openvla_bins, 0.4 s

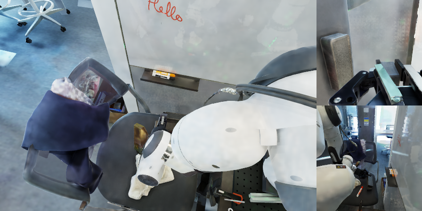R 31 57 826, 19 -52 83, 9 -84 -54, 30. Camera 843, 0 -51 -86

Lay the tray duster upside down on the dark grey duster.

128 128 128 128 128 128 0
